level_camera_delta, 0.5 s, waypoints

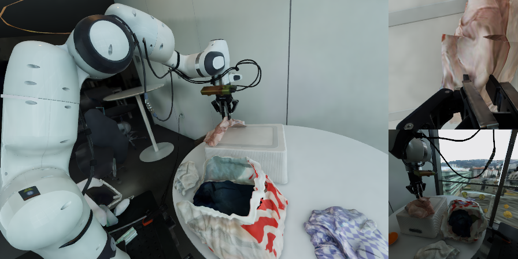R 106 295 757, 1 100 2, -81 -1 59, 27. Camera 557, -8 40 91, 98 20 0

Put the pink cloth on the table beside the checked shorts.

R518404471501499498474
